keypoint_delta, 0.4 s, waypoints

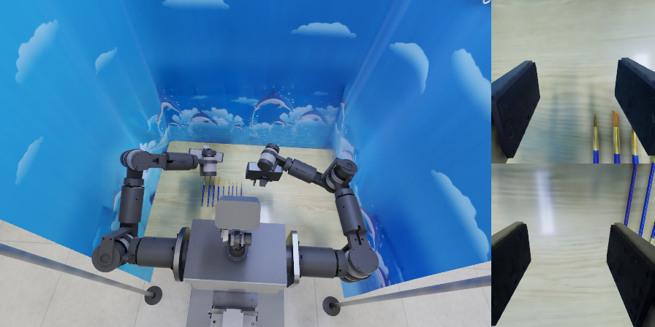R 95 1153 586, -10 99 0, -99 -10 1, 45. L -188 1127 718, -21 85 48, 97 23 0, 46. Camera 1273, 2 85 52, 100 -2 0

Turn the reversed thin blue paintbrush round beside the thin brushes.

done
